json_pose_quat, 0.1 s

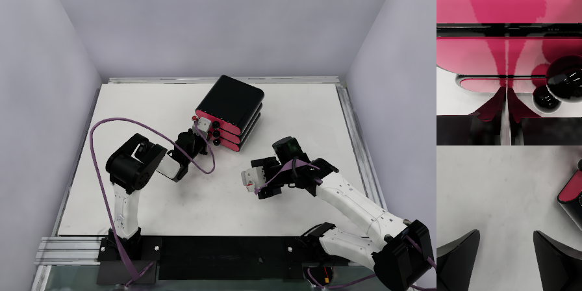R 202 -120 134, 18 64 -74, 90 20 39, 60. L 426 62 39, 84 -45 -29, -48 -88 0, 4. Camera -163 1 959, 51 2 -86, 1 -100 -2
{"right": {"position": [0.202, -0.120, 0.134], "rotation": [0.116, -0.536, -0.765, -0.338], "gripper": 0.060}, "left": {"position": [0.426, 0.062, 0.039], "rotation": [0.145, 0.778, -0.198, 0.579], "gripper": 0.004}}

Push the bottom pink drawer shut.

{"left": {"position": [0.421, 0.064, 0.042], "rotation": [0.146, 0.774, -0.196, 0.584]}}
